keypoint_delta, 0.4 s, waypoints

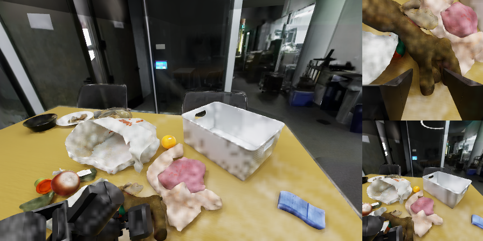R -146 421 224, 27 76 59, 93 -35 3, 52. Camera 480, -1 46 89, 100 3 0

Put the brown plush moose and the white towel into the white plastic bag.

R509523505503498501495501501
